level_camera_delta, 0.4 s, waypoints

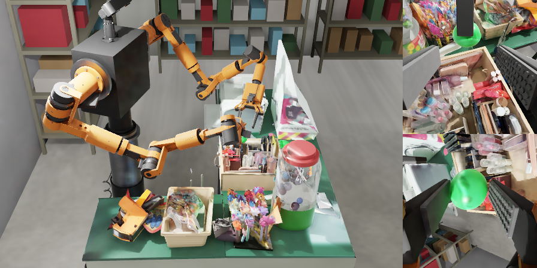R 167 1093 1568, 23 71 66, -24 70 -67, 42. L 186 1072 1637, -27 56 -79, -95 0 32, 59. Camera 1317, 0 56 83, 100 0 0

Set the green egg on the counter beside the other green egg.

R501498501500500500488 L503497484492502501499
